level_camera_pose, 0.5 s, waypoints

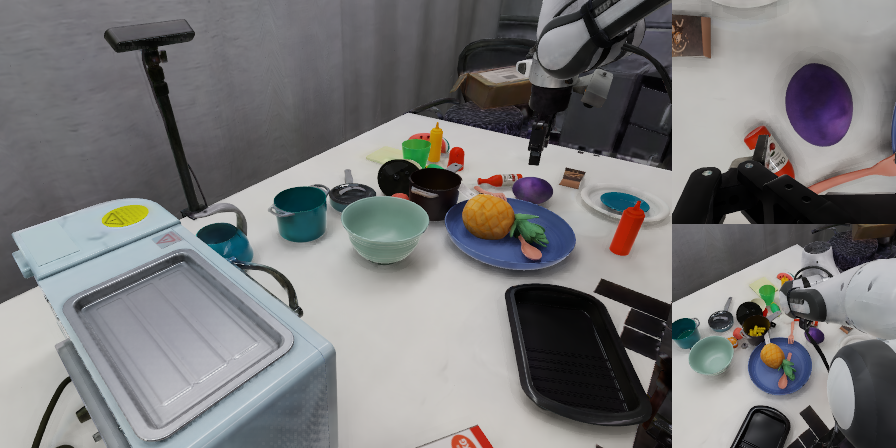R 445 393 881, 9 99 6, -53 10 -84, 89. Camera 512, -1 54 84, 100 3 0
R611598470509599506447510416089

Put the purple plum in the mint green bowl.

R612614472508599509446511416089
